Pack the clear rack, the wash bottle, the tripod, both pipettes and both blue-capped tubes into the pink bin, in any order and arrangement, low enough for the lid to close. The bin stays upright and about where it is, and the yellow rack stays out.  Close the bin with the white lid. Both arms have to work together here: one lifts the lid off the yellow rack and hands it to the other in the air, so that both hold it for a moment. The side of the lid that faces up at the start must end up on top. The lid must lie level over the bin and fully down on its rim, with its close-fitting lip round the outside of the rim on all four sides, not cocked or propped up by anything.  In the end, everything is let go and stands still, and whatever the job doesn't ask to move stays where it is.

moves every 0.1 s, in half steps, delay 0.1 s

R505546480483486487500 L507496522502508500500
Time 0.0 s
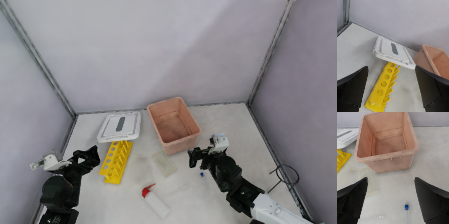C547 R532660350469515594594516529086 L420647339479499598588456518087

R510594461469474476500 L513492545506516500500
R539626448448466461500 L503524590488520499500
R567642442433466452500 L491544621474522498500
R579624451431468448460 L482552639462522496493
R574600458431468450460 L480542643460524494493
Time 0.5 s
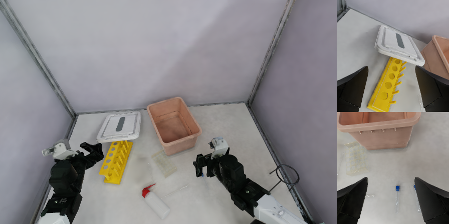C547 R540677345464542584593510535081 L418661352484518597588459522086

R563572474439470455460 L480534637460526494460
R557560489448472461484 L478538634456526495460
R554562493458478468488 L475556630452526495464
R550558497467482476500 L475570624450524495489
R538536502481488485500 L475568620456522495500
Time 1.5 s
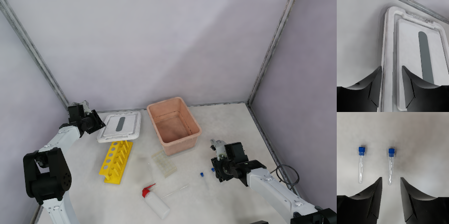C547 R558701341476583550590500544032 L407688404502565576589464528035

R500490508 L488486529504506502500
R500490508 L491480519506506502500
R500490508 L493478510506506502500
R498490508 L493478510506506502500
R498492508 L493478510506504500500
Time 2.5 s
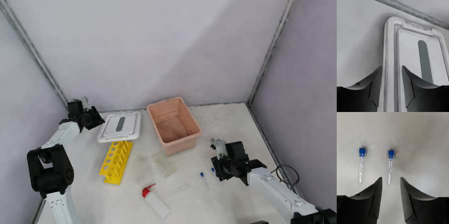C547 R558700342475583550589500545032 L405687409504564577590464525035

hold
hold
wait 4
R493510520506510502500
R486522539512522505500
R488546531510520503500
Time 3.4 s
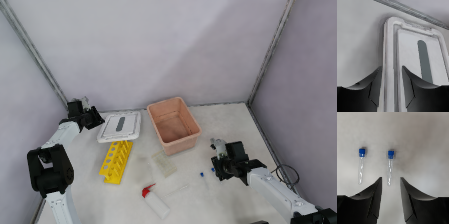C547 R558700343475582551590500544032 L405687409505564577590464524035

R491568513504514502500
R501572486496508498500
R507562478492506496500
R505536484496504498500
R503522490
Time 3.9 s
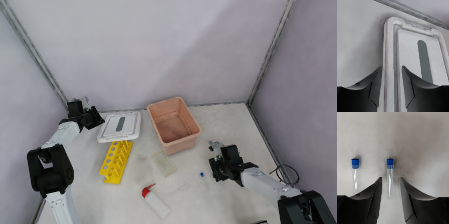C547 R557709344477582552592501539032 L405687409505564577590464524035

R503518488
R503520486
R503520484
R503520484496504498500
R503518486
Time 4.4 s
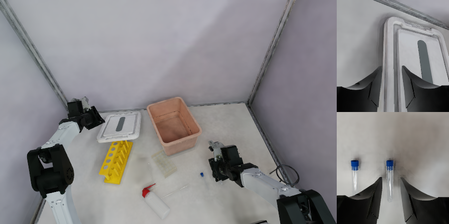C547 R556709345477582553592501539032 L405687409505564577590464524035

R502510492
R502504498
R502504496
R502504494
R502504494
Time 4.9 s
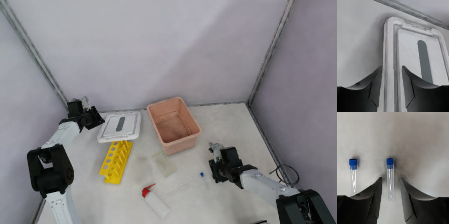C547 R557711344478582553593500537032 L405687409505564577590464524035

R502504494
R502504494
R502504494
R502504494
R502504494
R502504494
R502504494496498500467
R502504494496498500467
R502504494496498500479
R500504494496498500488
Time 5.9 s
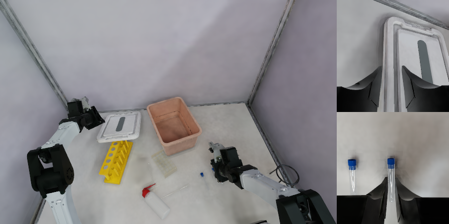C547 R557711344479582554593499537012 L405687409505564577590464524035

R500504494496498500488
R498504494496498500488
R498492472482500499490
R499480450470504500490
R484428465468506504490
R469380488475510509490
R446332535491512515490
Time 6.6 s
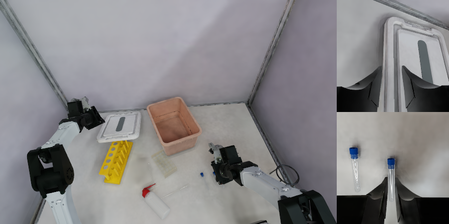C547 R557709338480589542593504536012 L405687409505564577590464524035

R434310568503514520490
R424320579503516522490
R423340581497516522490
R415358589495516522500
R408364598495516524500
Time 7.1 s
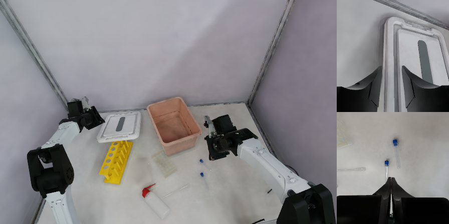C547 R544678352474587541594514531000 L405687409505564577590464524035

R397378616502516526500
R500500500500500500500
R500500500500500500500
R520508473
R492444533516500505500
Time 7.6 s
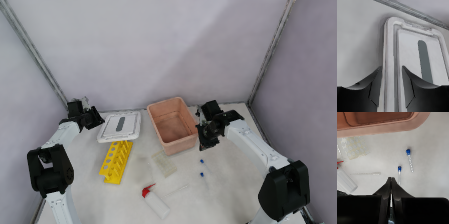C547 R536675358471590533594521526000 L405687409505564577590464524035

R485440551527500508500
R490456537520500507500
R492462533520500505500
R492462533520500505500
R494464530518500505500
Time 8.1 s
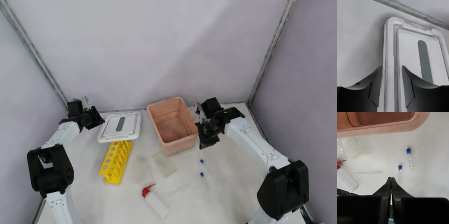C547 R535672359471590533594521526000 L405687409505564577590464524035

R496470526516500505500
R497480518512500503500
R501490510506500502500
R504494502
R504494500
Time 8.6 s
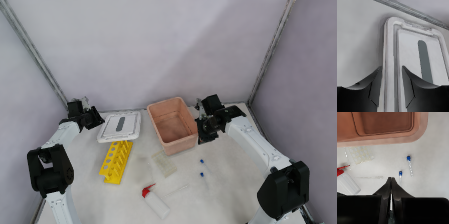C547 R534668363469587539594521528000 L405687409505564577590464524035

R504496498
R502496498
R502496498
R502496498
R502496498
hold
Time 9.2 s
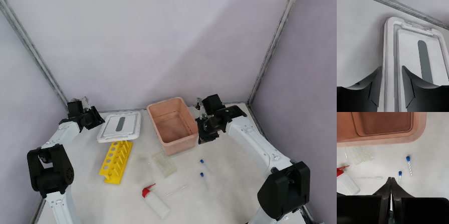C547 R534668363469587539594521527000 L405687409505564577590464524035

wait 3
R502506498500500498500
R506516496502496496500
R512534493506492494500
R519558489510488491500
R527584482509484489500
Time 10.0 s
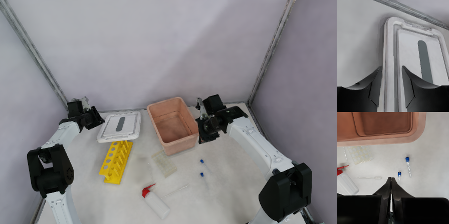C547 R535668362468586541593520530000 L405687409505564577590464524035

R533596482513480487500
R535602484517478487500
R537602482521476487500
R537598480523476487500
R535590482523476487500
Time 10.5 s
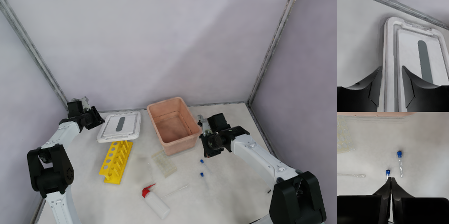C547 R541684356469586540591513540000 L405687409505564577590464524035

R529578482523478489500
R523564489520482491500
R516546493516486493500
R508530502512492495500
R504520504506496496500
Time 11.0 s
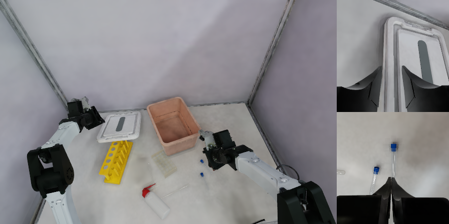C547 R547697350469583546585503552000 L405687409505564577590464524035

R504520500
R504522494
R504522494
R504522492
R504522492
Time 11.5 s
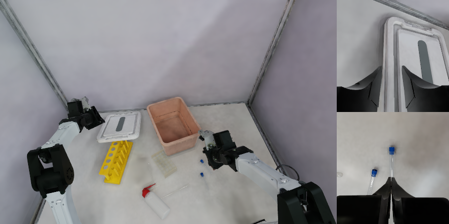C547 R547697352469582548584501554000 L405687409505564577590464524035

R504520492
R502514494
R500508496
R500506498
R498504498
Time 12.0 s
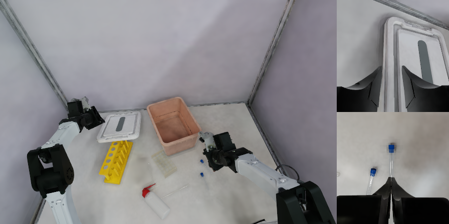C547 R548699351470583548585500553000 L405687409505564577590464524035

hold
hold
hold
hold
R491510521508502504532
R482522543514504505532
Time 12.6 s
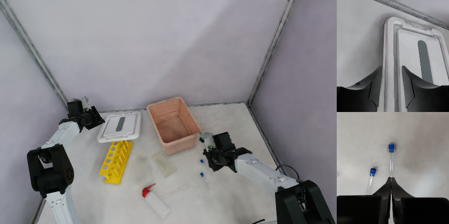C547 R548699351470583547585500553000 L405687409505564577590464524035

R484546535510504503527
R489564521504504502500
R494554502498504502500
R496538496496504502500
R494514502
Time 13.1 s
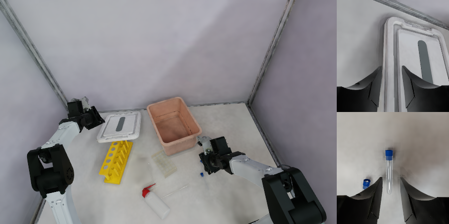C547 R547709353471583548585499553031 L405687409505564577590464524035

R494502504
R496502498
R496502496
R496502496
R496502496
